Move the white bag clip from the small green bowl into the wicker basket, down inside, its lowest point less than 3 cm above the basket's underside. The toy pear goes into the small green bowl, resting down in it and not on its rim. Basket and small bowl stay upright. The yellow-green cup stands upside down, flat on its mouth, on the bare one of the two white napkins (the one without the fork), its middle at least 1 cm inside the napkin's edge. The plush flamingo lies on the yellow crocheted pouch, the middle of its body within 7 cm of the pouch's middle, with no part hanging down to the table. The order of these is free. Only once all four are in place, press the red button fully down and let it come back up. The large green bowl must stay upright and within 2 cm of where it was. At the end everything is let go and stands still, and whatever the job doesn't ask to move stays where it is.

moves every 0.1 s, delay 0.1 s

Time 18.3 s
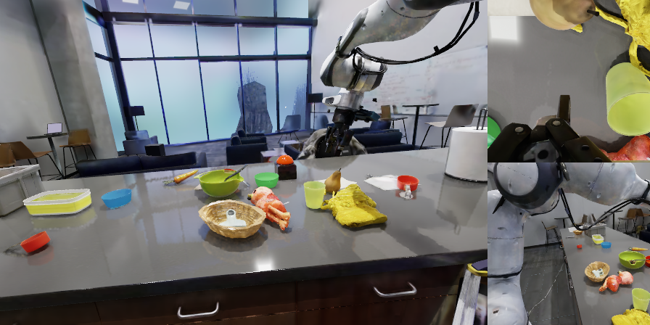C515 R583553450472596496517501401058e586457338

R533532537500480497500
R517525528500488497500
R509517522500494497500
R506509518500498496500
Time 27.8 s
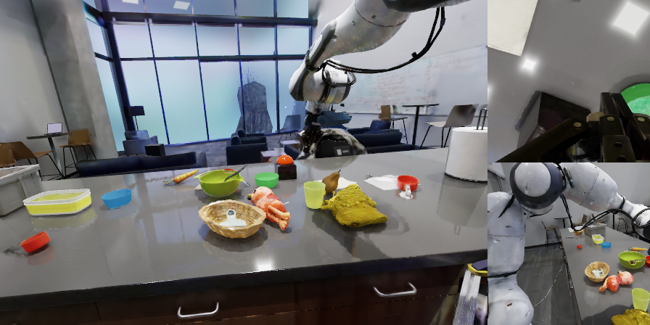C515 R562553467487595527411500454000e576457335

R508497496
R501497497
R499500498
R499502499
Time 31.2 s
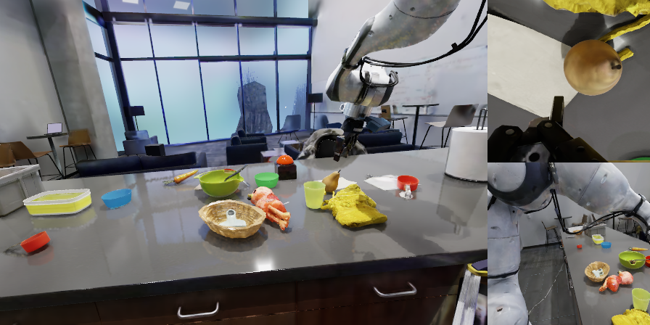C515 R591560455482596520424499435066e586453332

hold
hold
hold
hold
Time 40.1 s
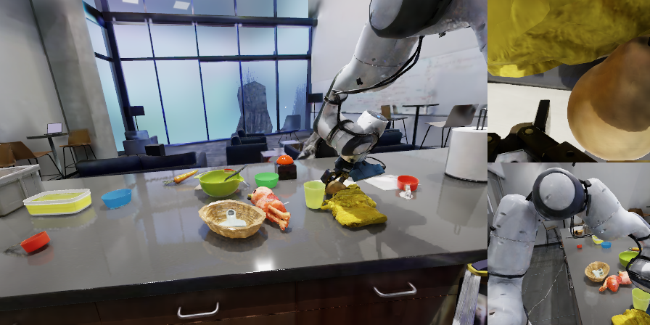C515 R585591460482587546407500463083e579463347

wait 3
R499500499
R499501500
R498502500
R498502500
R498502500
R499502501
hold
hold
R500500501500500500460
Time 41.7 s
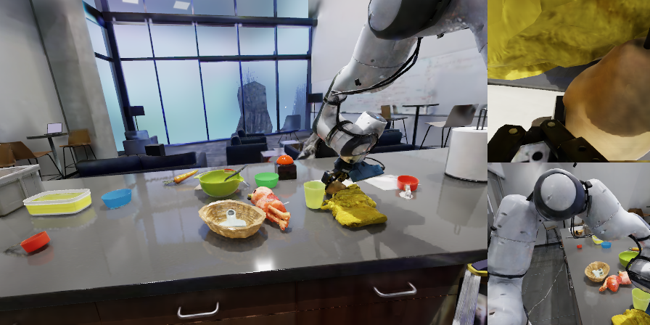C515 R585592460482587547407500463061e579463347

R500501499500500500460
R500501499500500500460
R500501499500500500460
hold
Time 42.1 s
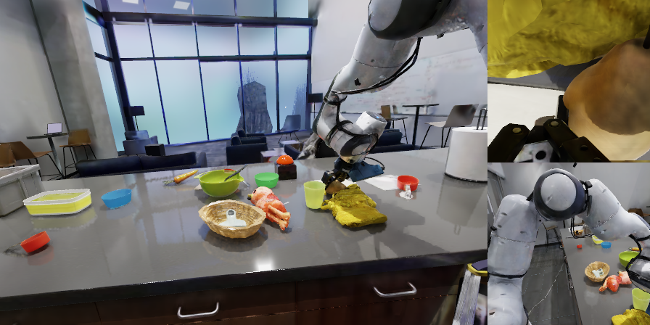C515 R585592460482587547407500463060e579463347

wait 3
R500494499
R500488499
R500482499
R500476499
R499477498
R499481496
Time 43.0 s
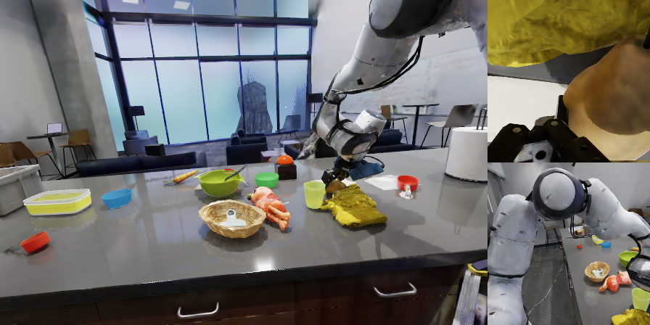C515 R585590461482586547407501462060e579463347

R499486494
R500491493
R500492492
R500492492
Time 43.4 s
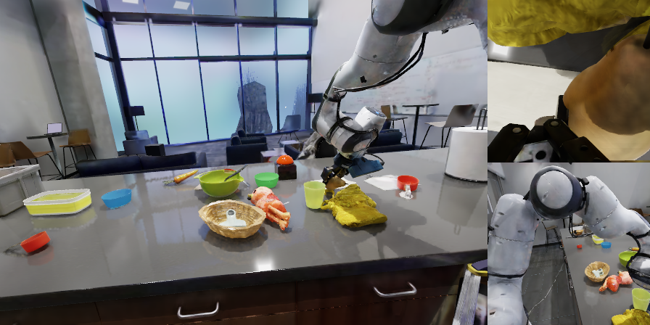C515 R585588462482586548407502463060e580462345

R499492493
R498493495
R498496497
R498499498
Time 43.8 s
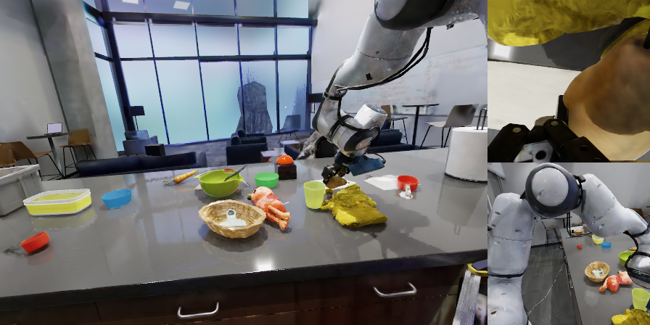C515 R585586460483587547407501463060e580461344

hold
R499502501
R500502502
R500501502
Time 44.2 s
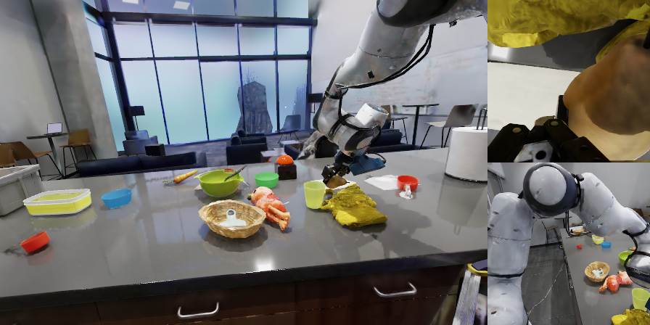C515 R584585459482587547407501463060e580460343

R500501502
R500501503
R500501503
R500501503
R500501503
R500501503
R501501503
R501501502
R501502502
R501502501
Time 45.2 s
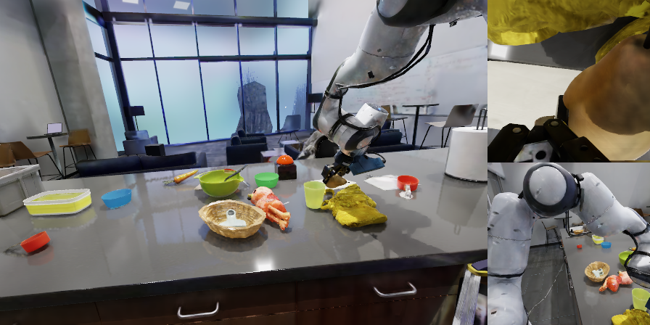C515 R584585460482587547407500463060e580460343

R501502501
hold
hold
hold
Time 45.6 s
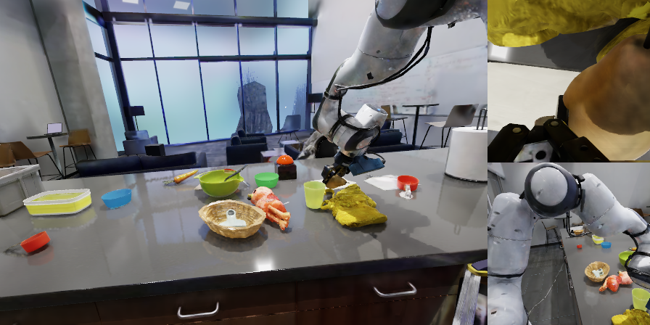C515 R584586460482587546407500463060e580461344

hold
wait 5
R495485501
R491470503500501501490
R478455509496508506490
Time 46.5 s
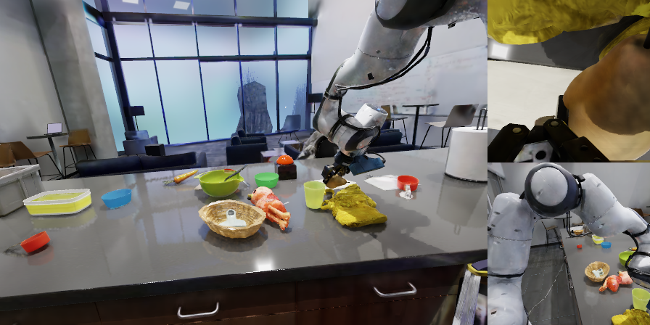C515 R585585461482587546407501463060e580460343

R477457507496509507490
R465449509493516511490
R457459512488524516490
R460470511487524515490
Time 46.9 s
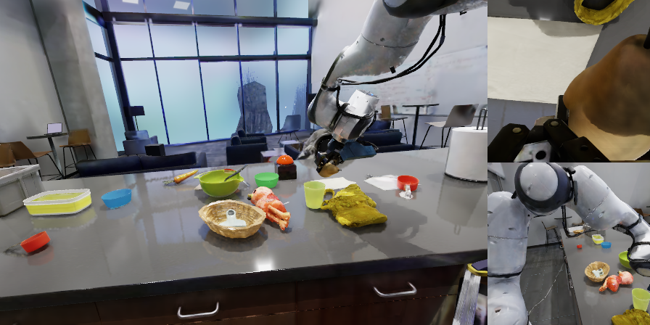C515 R578573465481588544404493472060e579458339

R453476517484531518490
R465485514487525514490
R458493521482533516490
R451499527477541519490
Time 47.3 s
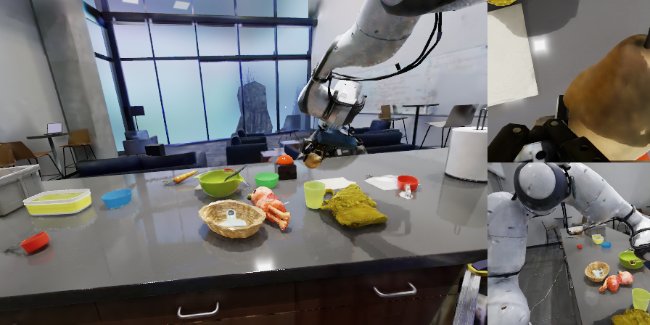C515 R565564468475589538404473500060e576458339

R442505533472549521490
R435509538469553520490
R433513541468555518490
R432515542467556517490
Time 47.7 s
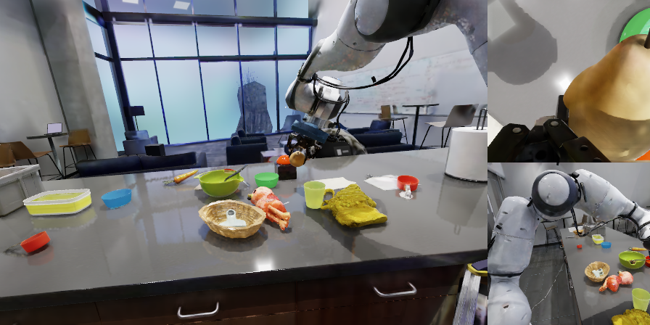C515 R549564475469592525423460550060e570465346

R432518542466556515490
R432519542465556514490
R440522538467551512490
R448524535469547510490
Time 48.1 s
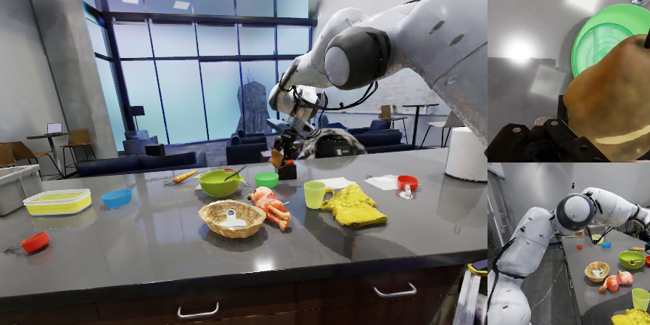C515 R531567483464593512470477592060e563480358

R461526528476537507490
R470525521481528505490
R478517514488517504490
R482508509494510503490
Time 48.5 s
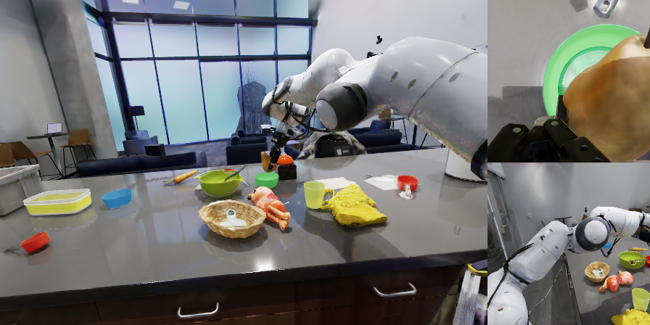C515 R523575490462592503507499600060e563498369

R485500505497505503490
R485496502498503503490
R486495500498502503490
R487497500498502503490
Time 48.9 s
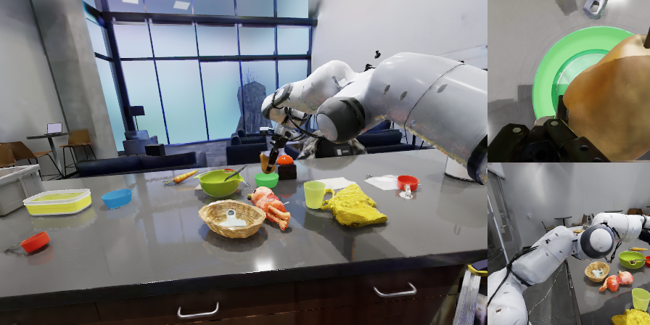C515 R521576492461592502512503599060e565504371

R490499500
R494501500
R497502500
hold
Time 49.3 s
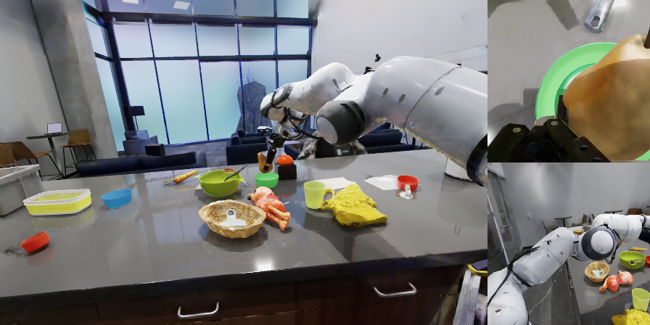C515 R519576492459591502513504599060e565506372

hold
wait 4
R500511499
R500523499
R500531499
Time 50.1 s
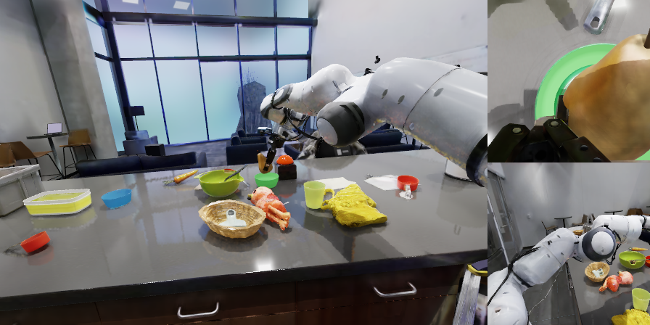C515 R518577492459591501514504599060e565507372

R501535500
R501532503
R501526504504499500490
R501521504504499500490
